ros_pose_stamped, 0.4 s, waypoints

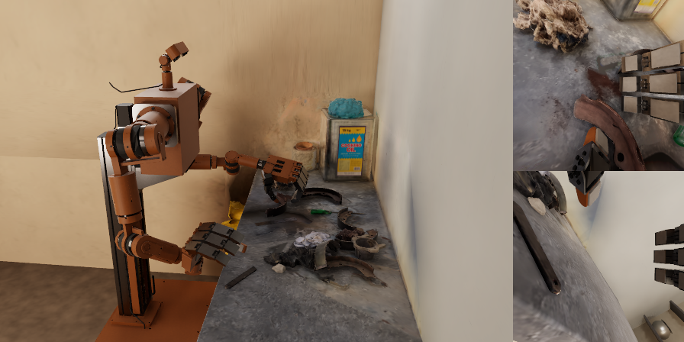R 322 -426 119, 92 -1 -39, 0 100 -2, 114, tips -129 -30 147, -226 -162 111, -204 -195 108, -175 -220 96. L 438 228 33, -20 32 -93, 82 57 3, 58, tips -134 56 132, -151 122 129, -127 150 128, -102 175 117. Camera 511 -1715 871, -9 93 -34, 99 10 0
right_pose: {position: {x: 0.3218, y: -0.4264, z: 0.1187}, orientation: {x: -0.004, y: 0.833, z: -0.009, w: 0.553}}
right_gripper: {position: 0.1140}
right_thumb: {thumb_x: -0.1288, thumb_y: -0.0300, thumb_z: 0.1473}
right_index: {index_x: -0.2265, index_y: -0.1623, index_z: 0.1110}
right_middle: {middle_x: -0.2040, middle_y: -0.1951, middle_z: 0.1078}
right_ring: {ring_x: -0.1751, ring_y: -0.2202, ring_z: 0.0960}
left_pose: {position: {x: 0.4383, y: 0.2279, z: 0.0333}, orientation: {x: -0.450, y: -0.872, z: -0.101, w: 0.164}}
left_gripper: {position: 0.0582}
left_thumb: {thumb_x: -0.1340, thumb_y: 0.0558, thumb_z: 0.1318}
left_index: {index_x: -0.1506, index_y: 0.1222, index_z: 0.1290}
left_middle: {middle_x: -0.1267, middle_y: 0.1500, middle_z: 0.1283}
left_ring: {ring_x: -0.1017, ring_y: 0.1747, ring_z: 0.1169}

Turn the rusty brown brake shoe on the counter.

right_pose: {position: {x: 0.3218, y: -0.4254, z: 0.1167}, orientation: {x: -0.004, y: 0.833, z: -0.009, w: 0.553}}
right_thumb: {thumb_x: -0.1289, thumb_y: -0.0299, thumb_z: 0.1473}
right_index: {index_x: -0.2263, index_y: -0.1622, index_z: 0.1111}
right_middle: {middle_x: -0.2039, middle_y: -0.1950, middle_z: 0.1079}
right_ring: {ring_x: -0.1749, ring_y: -0.2201, ring_z: 0.0961}
left_pose: {position: {x: 0.4385, y: 0.2277, z: 0.0268}, orientation: {x: -0.449, y: -0.873, z: -0.103, w: 0.161}}
left_gripper: {position: 0.0501}
left_thumb: {thumb_x: -0.1342, thumb_y: 0.0578, thumb_z: 0.1301}
left_index: {index_x: -0.1426, index_y: 0.1147, index_z: 0.1283}
left_middle: {middle_x: -0.1190, middle_y: 0.1423, middle_z: 0.1278}
left_ring: {ring_x: -0.0956, ring_y: 0.1682, ring_z: 0.1165}
